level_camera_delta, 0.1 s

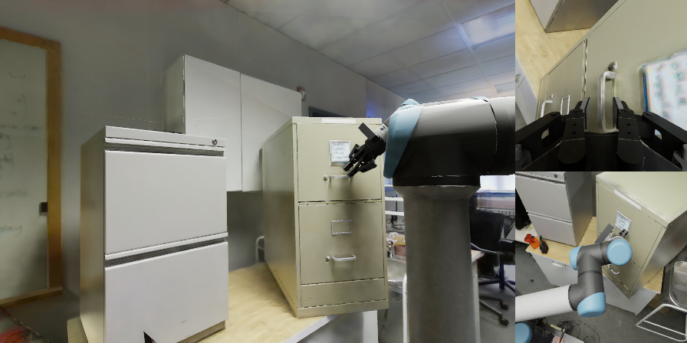R 351 -24 946, -59 67 45, -12 -62 77, 28. Camera 539, 0 -3 100, 100 2 0

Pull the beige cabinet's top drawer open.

R493509504499500500499
